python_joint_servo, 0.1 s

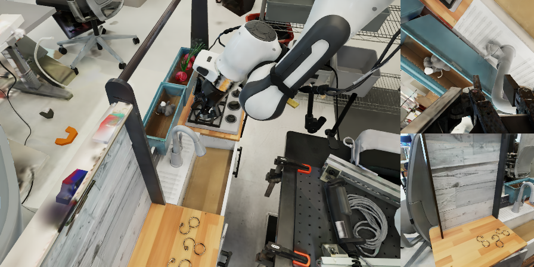R joints -32 31 13 -125 -16 181 -51, 639 -178 348, 45 -5 -89, -62 70 -35, 34. Camera 453 380 945, 19 -61 -77, -95 -30 0
arm.servo_j([-0.558, 0.537, 0.230, -2.175, -0.283, 3.164, -0.888])
arm.gripper.move(0.034)

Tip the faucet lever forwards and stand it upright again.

arm.servo_j([-0.634, 0.608, 0.255, -2.165, -0.415, 3.273, -1.062])
